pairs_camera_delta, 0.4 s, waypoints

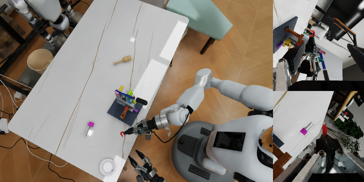R -63 228 941, -90 34 28, -15 37 -92, 7. L -19 322 885, -67 -69 27, -41 4 -91, 85. Camera 1100, 0 -31 -95

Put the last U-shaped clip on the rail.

R: position x=-17 y=-67 z=-2 rotation rx=+31.4 ry=-3.3 rz=+16.0 grip=-7 | L: position x=+0 y=+0 z=+0 rotation rx=+0.0 ry=+0.0 rz=+0.1 grip=-1
